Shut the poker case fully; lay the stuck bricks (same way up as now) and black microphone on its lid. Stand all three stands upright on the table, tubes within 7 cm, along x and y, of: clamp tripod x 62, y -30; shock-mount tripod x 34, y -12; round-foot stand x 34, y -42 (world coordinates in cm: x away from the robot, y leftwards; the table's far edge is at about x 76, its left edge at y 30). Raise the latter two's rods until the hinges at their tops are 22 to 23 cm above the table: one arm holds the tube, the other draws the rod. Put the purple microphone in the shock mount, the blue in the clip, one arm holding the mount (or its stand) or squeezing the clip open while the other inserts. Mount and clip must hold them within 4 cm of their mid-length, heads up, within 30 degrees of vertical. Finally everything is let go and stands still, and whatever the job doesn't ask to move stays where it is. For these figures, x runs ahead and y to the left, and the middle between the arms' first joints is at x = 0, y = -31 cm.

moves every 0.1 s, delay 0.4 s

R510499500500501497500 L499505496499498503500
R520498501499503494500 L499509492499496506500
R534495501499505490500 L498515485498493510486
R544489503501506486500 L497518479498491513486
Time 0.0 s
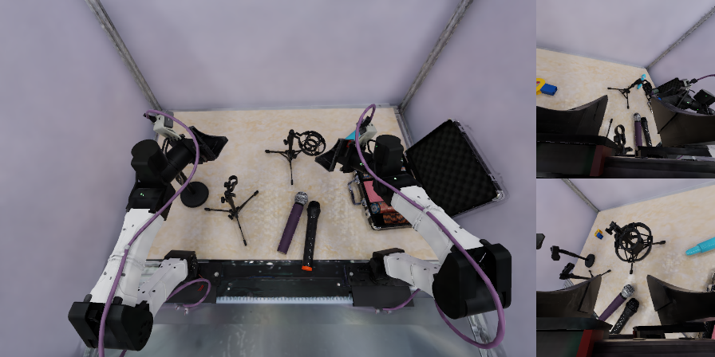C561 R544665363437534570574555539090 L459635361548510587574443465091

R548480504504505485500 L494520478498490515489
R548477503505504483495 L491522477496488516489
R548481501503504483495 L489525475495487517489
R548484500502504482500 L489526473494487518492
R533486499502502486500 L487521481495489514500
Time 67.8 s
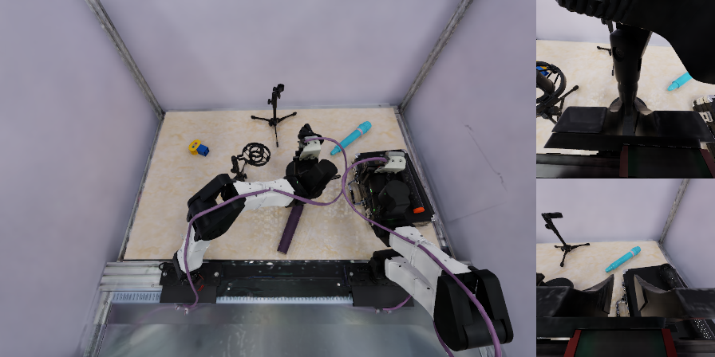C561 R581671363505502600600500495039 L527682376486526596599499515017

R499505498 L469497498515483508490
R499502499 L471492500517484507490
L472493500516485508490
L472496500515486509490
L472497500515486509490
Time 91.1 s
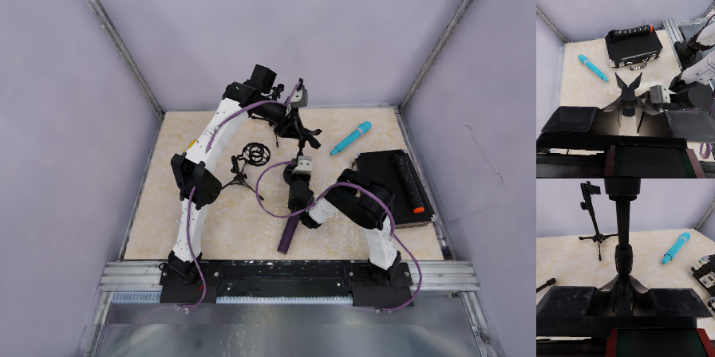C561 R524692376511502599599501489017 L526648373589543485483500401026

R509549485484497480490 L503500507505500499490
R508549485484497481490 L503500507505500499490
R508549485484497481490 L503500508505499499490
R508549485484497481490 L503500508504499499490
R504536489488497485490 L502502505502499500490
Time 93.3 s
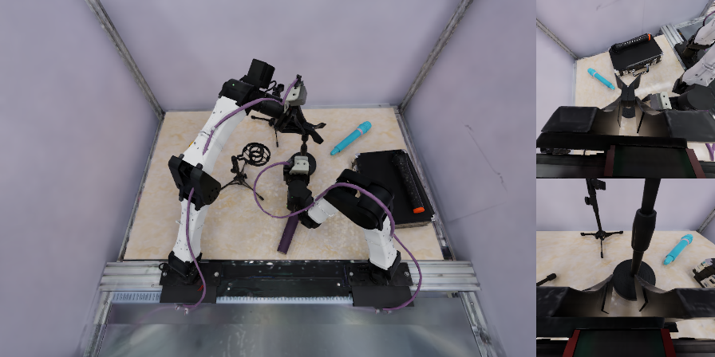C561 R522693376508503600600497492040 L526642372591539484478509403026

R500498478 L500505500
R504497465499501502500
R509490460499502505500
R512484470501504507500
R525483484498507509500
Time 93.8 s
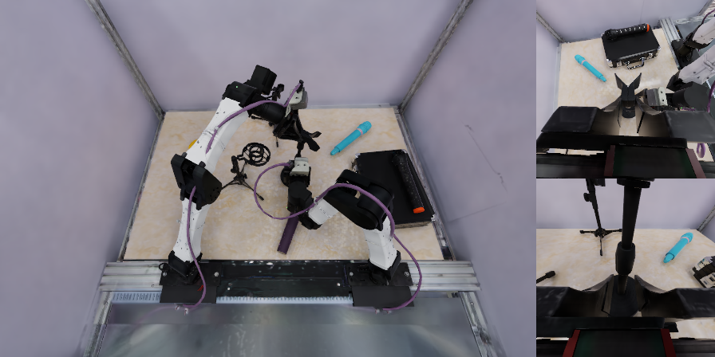C561 R523696372508505600600495492040 L525649372588544483481499402026

R536488494494508509500
R537494498492507507500
R542493501490507507500
R543499501488506507500
R538507499487504503500
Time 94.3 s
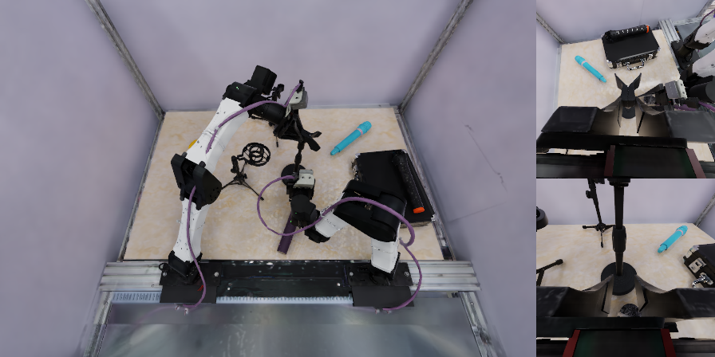C561 R526692361508509599600500492040 L526649372588543482481499402026

R540506500485503504500
R539506501484503505500
R536508501484502504500
R536503505482503507506
R533500510480502509506
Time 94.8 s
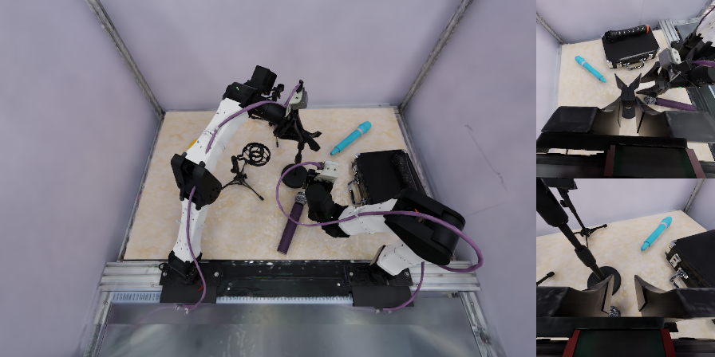C561 R543686361516520597598512482040 L526649372588543482481499402026

R526498512482502508500
R522490518482502511500
R518490521480501513500
R513492518483500511500
R514492523482502512500
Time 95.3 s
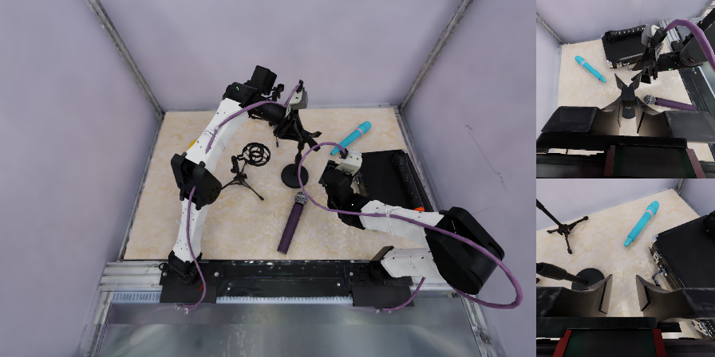C561 R558685365521537590595516471046 L526649372588543482481499402026

R511497523479501513500
R507498521481500511500
R514495527483503512500
R514498525483503513500
R513499526484503512500
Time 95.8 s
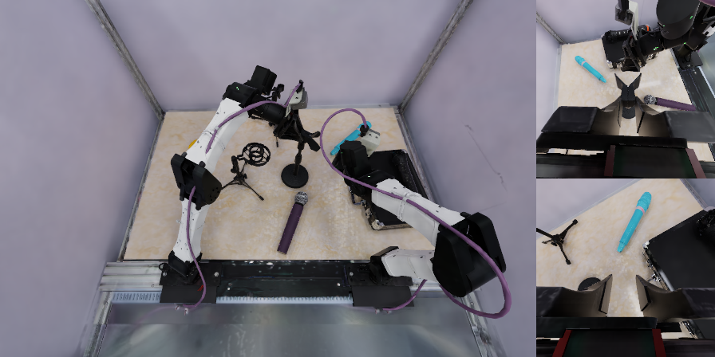C561 R564681372518557580591522464046 L526649372588543482481499402026

R519502531486506512500
R519507529487506511500
R521509534488508511500
R517507526491506509500
R518509526493507508500
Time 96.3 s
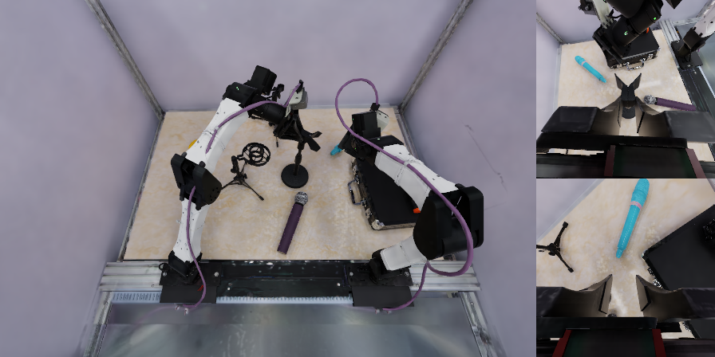C561 R572680385515574565583526451046 L525649372588543482481499402026

R518510526494507508500
R523510536495509508500
R522510531497508507500
R522512528496509507500
R520510525496508507500
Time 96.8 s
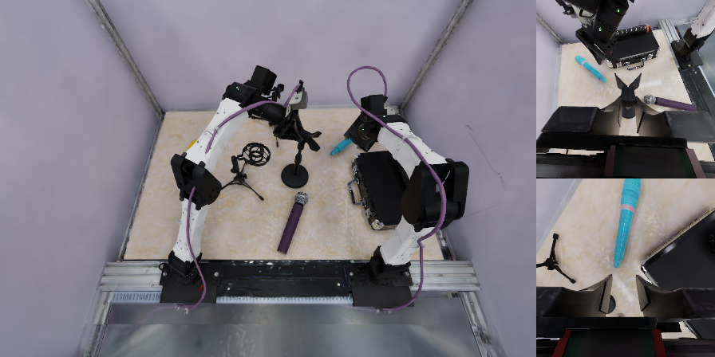C561 R577684394513582556576527442046 L525649372588544482481499402026

R520506530497508506500
R520507527497507506500
R517509519496506505500
R512505511497504504500
R511503510498504503500
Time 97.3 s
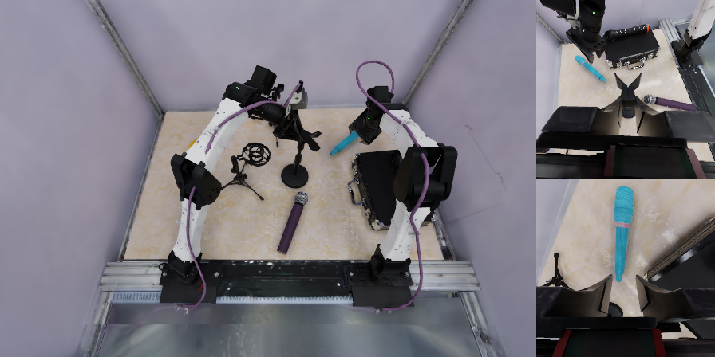C561 R584689406513586550568529432046 L525649372588544483481499402026

R510501509499503503500
R512501512500503502500
R513503512499503502500
R513504511499504502500
R512503511499504503500
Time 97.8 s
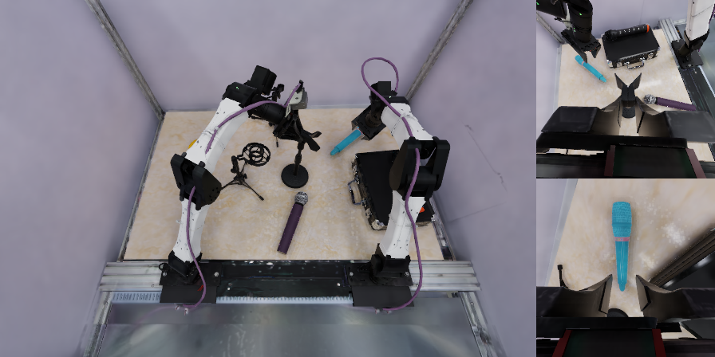C561 R587692411512588546563529428046 L525649372588544483481499402026

R511503510499503503500
R510501508499502502500
R509500506
R508500503
R507499503
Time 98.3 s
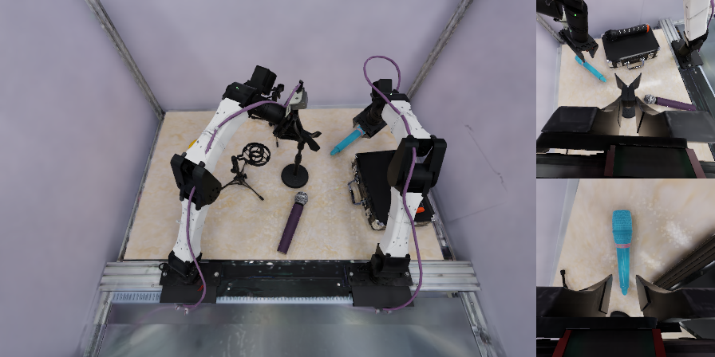C561 R589693414512589544560529425046 L525649372588544483481499402026

R507499504
R507499504
R505500502
hold
hold
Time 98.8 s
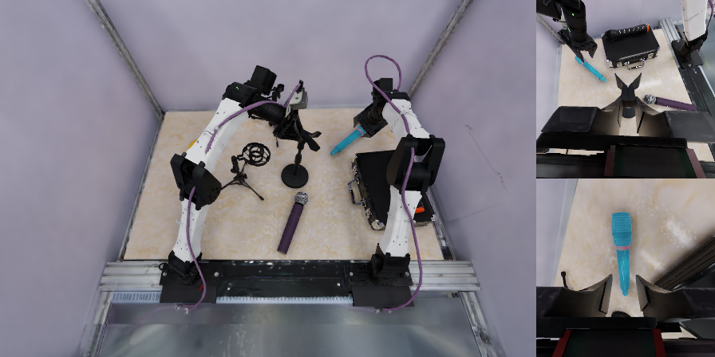C561 R590693415512589543559529425046 L525649372588544483481499402026

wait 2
R499507506499499501500
R500515512498499503500
R501524516497498504500
R502530514495498505500
R503525507495498504500
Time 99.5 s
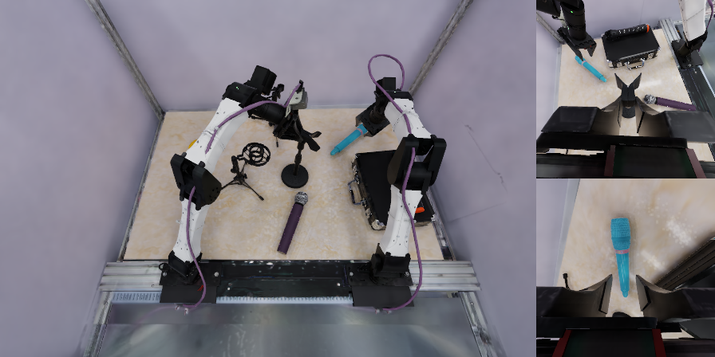C561 R592693415512589543558529424046 L525649372588544483481499402026

R502519505496497504500
R501513503497497503500
R500509505498497503500
R501509503498497502500
R501510500498497502500
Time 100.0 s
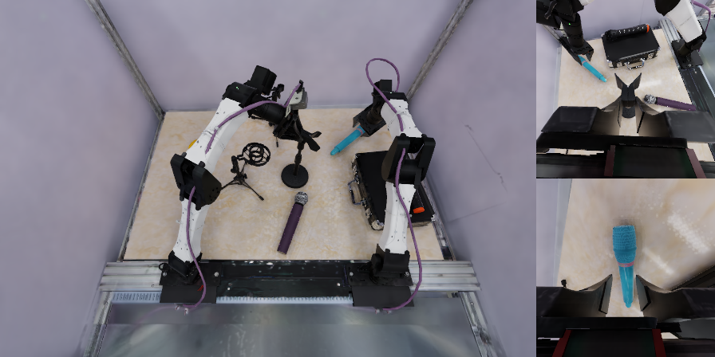C561 R592703421506592540557529423046 L525649372588544483481499402026

R501510498497498502500
R501508500498498501500
R501508502498498501500
R501510501498498501500
R501507499498498501500
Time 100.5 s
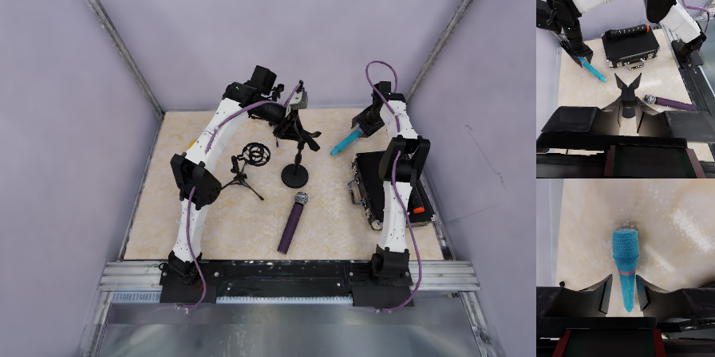C561 R592707423502592538557530424046 L525649372588544483481499402026

R502505497
R502501497
R502499499
R502499499
R502499499
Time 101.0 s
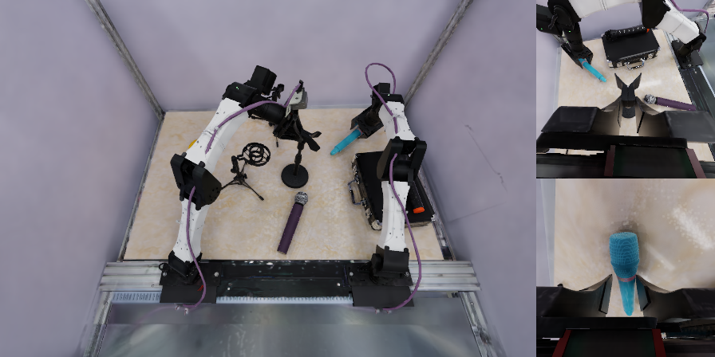C561 R592710424501593537557530423046 L525649372588544483481499402026

R502500498
R502501498
hold
hold
hold
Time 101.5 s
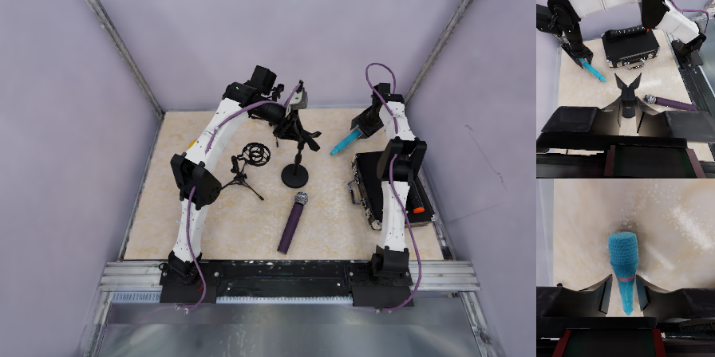C561 R592709424501593537558530424046 L525649372588544483481499402026

hold
R499500499500500500460
R499501499500500500460
R499500500500500500466
R499500500500500500466
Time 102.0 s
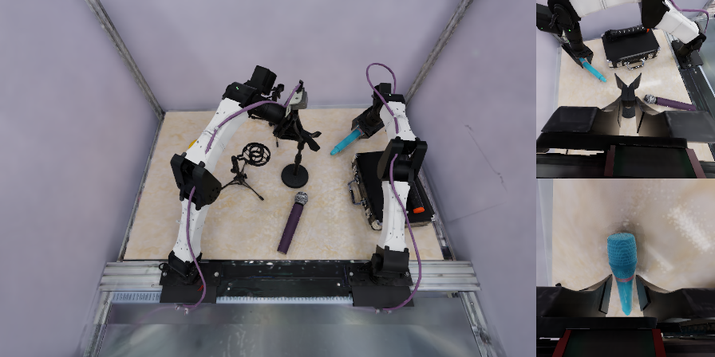C561 R593709424501593537558529424046 L525649372588544483481499402026

R499500500500500500466
hold
hold
R499493500501501498490
R499485500502501496490
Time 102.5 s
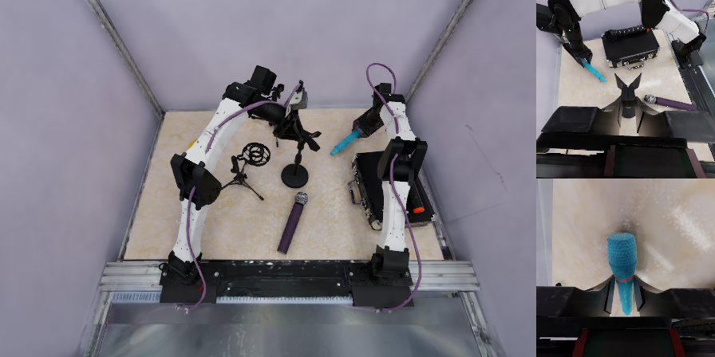C561 R593709424501593537558530424035 L525649372588544483481499402026

R499472500505503493490
R501458500507504490490
R502445501510506487490
R502432508514506486490
R501431511515506487490
R502436512515506488490
R503453510512506492490
R503467508509505494490
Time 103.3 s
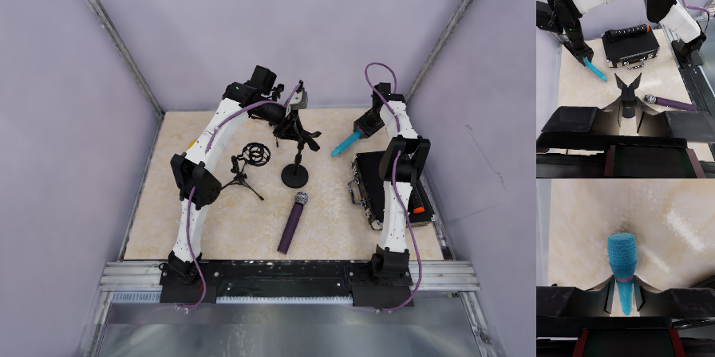C561 R593704421509592537559525424035 L525649372588544483481499402026

R502475507507504496490
R501478506506504497490
R500477506506503498490
R500477507506503498490
R499477506506502499490
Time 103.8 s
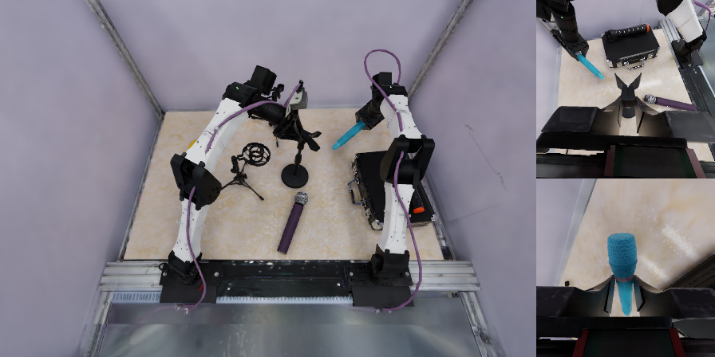C561 R593694423517588544560526424035 L525649372588544483481499402026

R499478506506502499490
R500479506506501499490
R501484505505501499490
R501492504
R501500502
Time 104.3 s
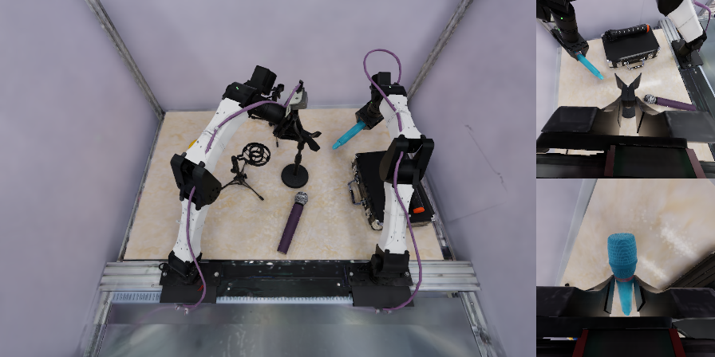C561 R593692423520587545558527423035 L525649372588544483481499402026

R500506501
R500507500
R500507500
R500507500
R500507500
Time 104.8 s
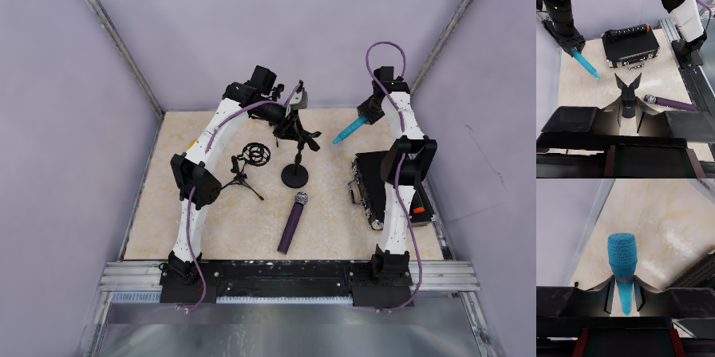C561 R593687425521584549558530424035 L525649372588544483481499402026

R500507499
R500507499
R499507499
R500507499
R500507499
R500507499
R500507499
R499507499
R497503494501499499490
R494499489503498498490
R490491480507497495490
R487465479515496493490
R485440481525495490490
R484427484531495488490
R485430481533495486490
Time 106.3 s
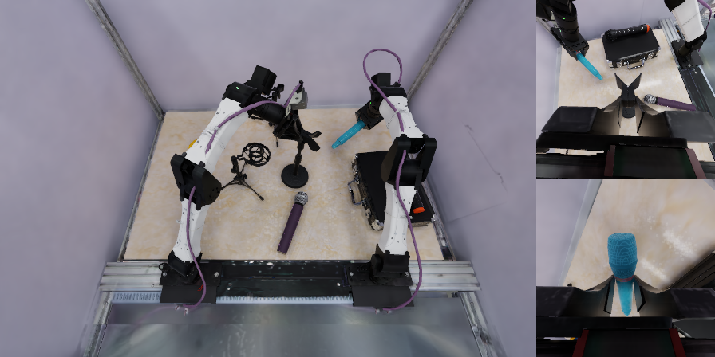C561 R592697420521588544558525423035 L525649372588544483481499402026

R485438478533495484490
R485446475532495484490
R485447475531495484490
R486444475532496484490
R486442474533496484490
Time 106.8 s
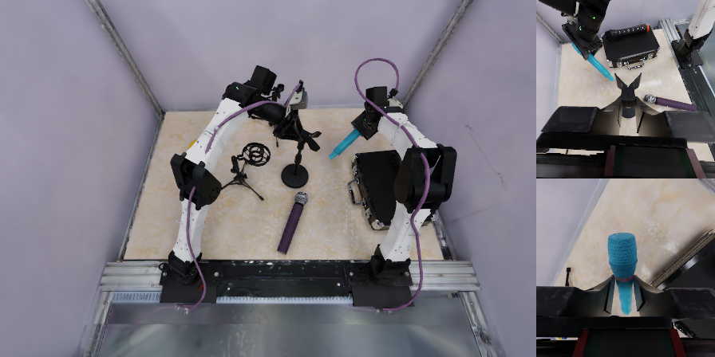C561 R583683404525570567569536436034 L525649372588544483481499402026

R486442472533496484490
R486444470532497484490
R487444469532497485490
R486445467531497485490
R487446464530498486490
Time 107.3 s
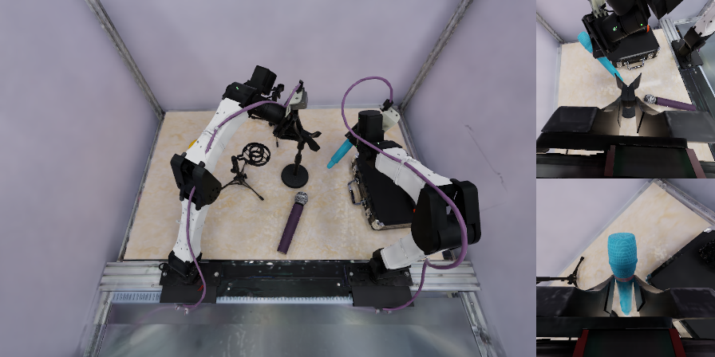C561 R576673392527545585579540454034 L525649372588544483481499402026

R486445462530498486490
R484446461530498486490
R483447461529498486490
R482454472523500490490
R484460482517502493490
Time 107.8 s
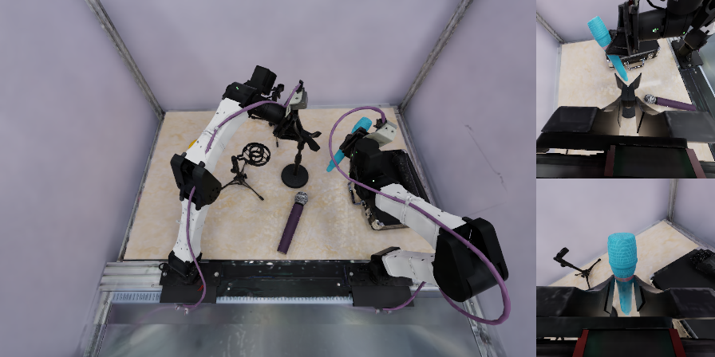C561 R566658377522508597590536476034 L525649372588544483481499402026

R487468491512503496490
R490479495508503497490
R493484498505502497490
R493484500505502499490
R493483501504501500490
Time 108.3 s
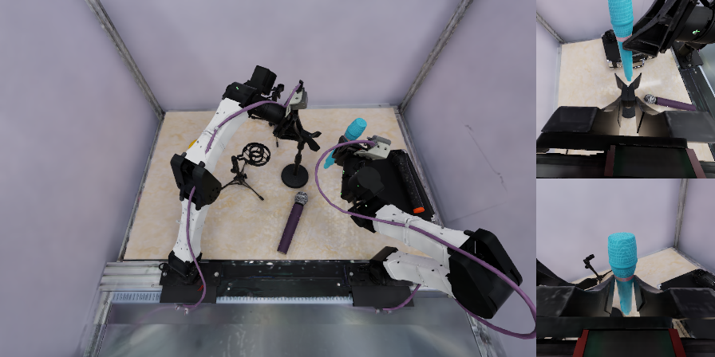C561 R558647368518485597594531487034 L525649372588544483481499402026

R491483502504501500490
R490483503503500500490
R490484503503500500490
R489485503
R492487502
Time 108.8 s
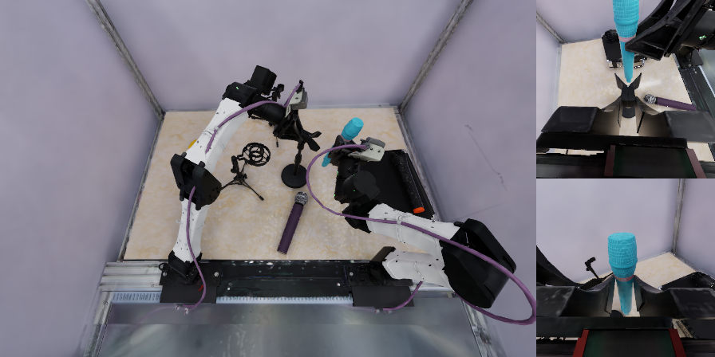C561 R555646368520483596595529486034 L525649372588544483481499402026

R494488502
R497489501
R497489501
R497489501
R496489501
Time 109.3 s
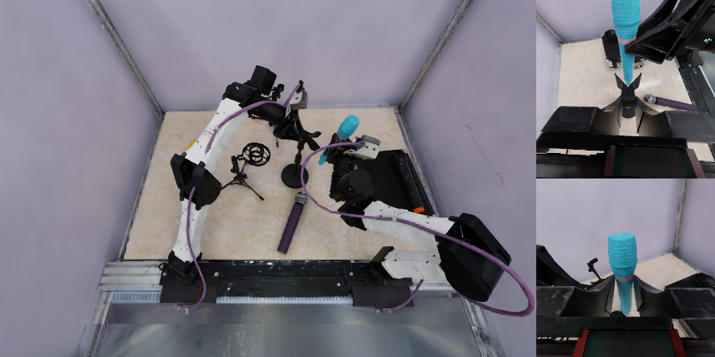C561 R553644368520482596595529485034 L525649372588544483481499402026

R496491501
R497494501
R498498501
hold
hold
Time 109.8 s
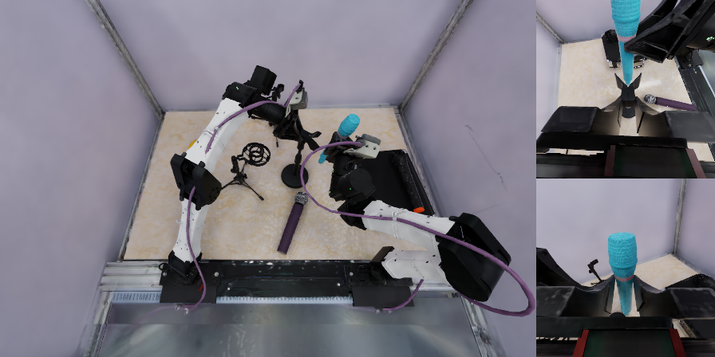C561 R552642368521480596594530486034 L525649372588544483481499402026

R493498501
R488496501
R483494501
R483494501
R491495500
R494496501
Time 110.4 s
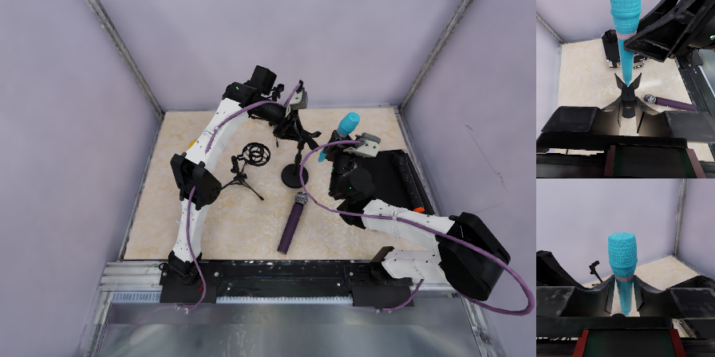C561 R551641369520480596595529487034 L525649372588544483481499402026

R496497501500503501490
R495497501
R496499501
R497499500
R497498501
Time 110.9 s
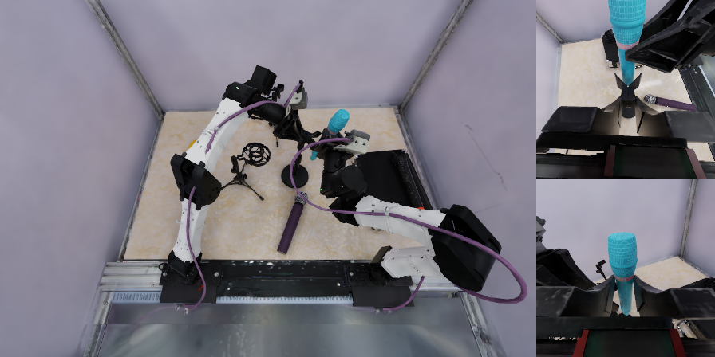C561 R544638369518479596595529489034 L525649372588544483481499402026

R496497501
R496499501
hold
hold
R503501499
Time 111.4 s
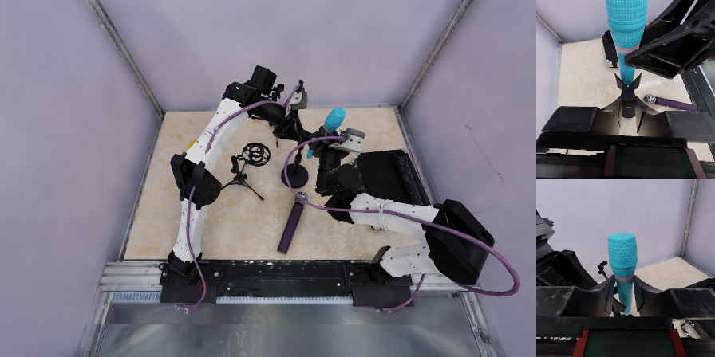C561 R541637370518479596595529489034 L525649372588544483481499402026

R503501499
R502501499
hold
hold
hold
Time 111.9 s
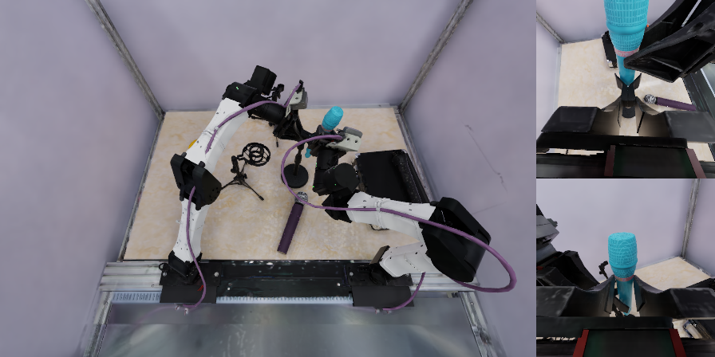C561 R541637370519479596595529487034 L525649372588544483481499402026

hold
L500500500500500500514
L500500500500500500507
L500500500500500500506
L500500499499501500495
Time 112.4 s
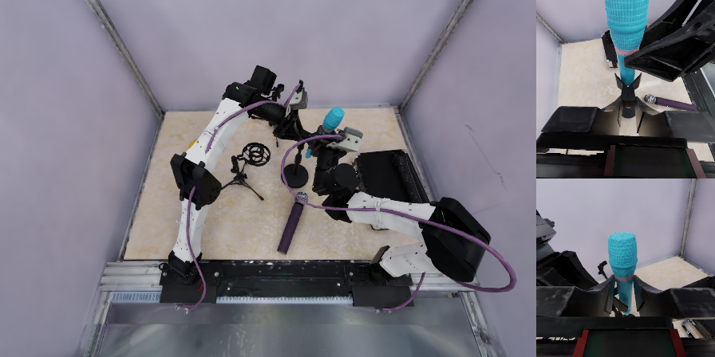C561 R541637370520479596595529486034 L525649372588544483481499402026

L500499499499501500495
L500499499499501500495
L500499498499501500514
hold
L500499498500501499496
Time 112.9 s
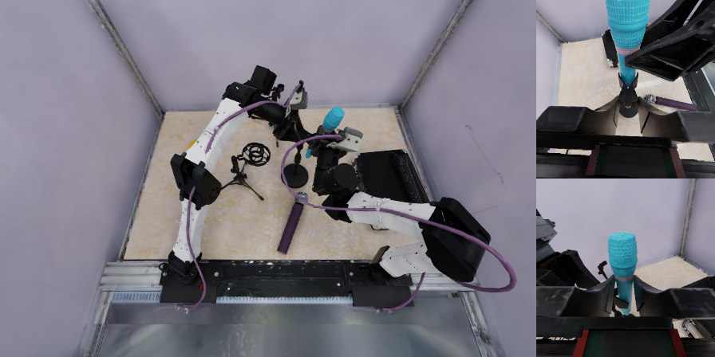C561 R541637370520479596595529486034 L525649372588544483482499402038

L500501498499501500489
L500505498498500501492
L500505500
L500505500
L500505500
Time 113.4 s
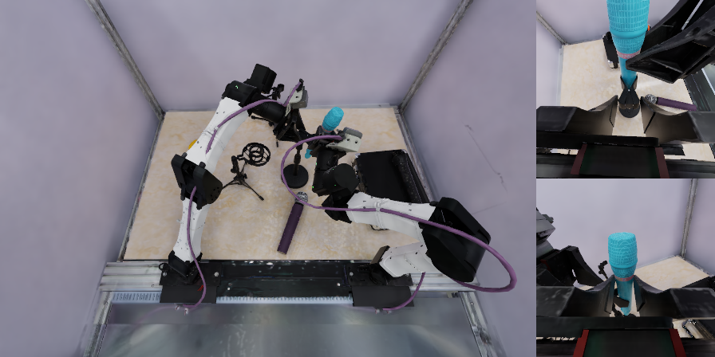C561 R540637370520479596595529487034 L525648372588544483481500402041

L501505500499500501506
L502506499499500501506
L502506499499500501514
L502505499499500501510
L502501500500500500507
L502499500
L502499500
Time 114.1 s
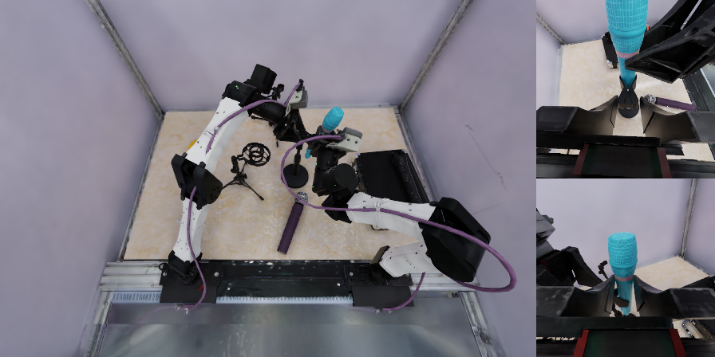C561 R540637370520479596595529487034 L525649372588544482481498402049

L502499500
L502499500501500500512
L502499500500500500512
L502500499500500500509
hold
hold
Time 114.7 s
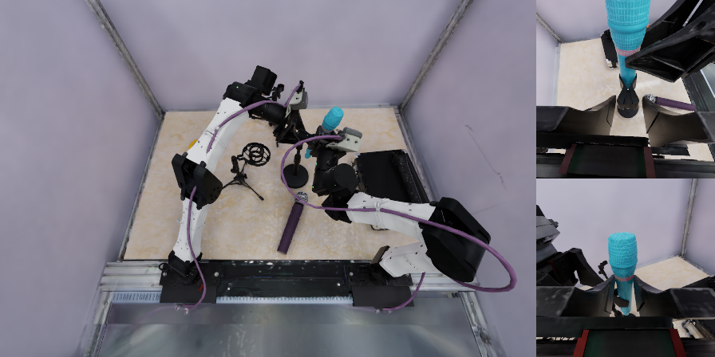C561 R540637370520479596595529487034 L525649372588544482481498402063

hold
R501500500500500500525
R501500500500500500525
R500500500500500500524
hold
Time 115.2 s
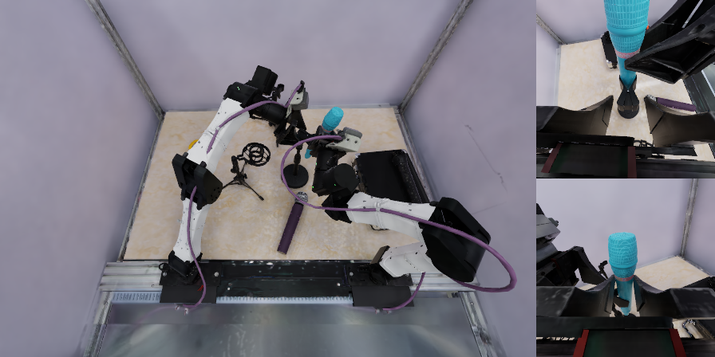C561 R540637370519479596595529487034 L526649372588544482480499402067

hold
hold
hold
L491498502500496500500
L484495504500493499500
